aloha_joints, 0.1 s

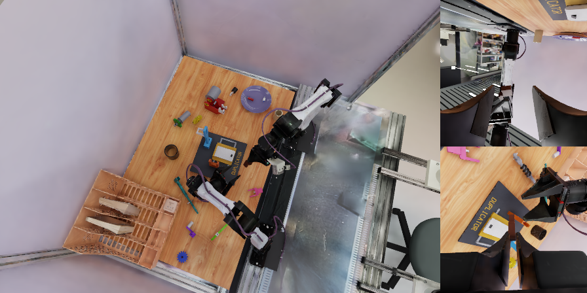R joints 59 73 71 -50 -11 -80, 177 -20 219, 15 61 -78, 56 60 58, 10. L joints -21 117 87 -82 53 -71, 239 49 151, -50 -67 -55, 84 -52 -13, 54. Camera 214 303 1349, 10 -28 -95, -94 -34 0
[-0.358, 2.036, 1.516, -1.438, 0.930, -1.242, 0.64, 1.033, 1.269, 1.231, -0.869, -0.188, -1.398, 0.11]

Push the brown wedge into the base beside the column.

[-0.358, 2.036, 1.516, -1.438, 0.930, -1.242, 0.64, 1.057, 1.340, 1.209, -0.821, -0.152, -1.430, 0.00]
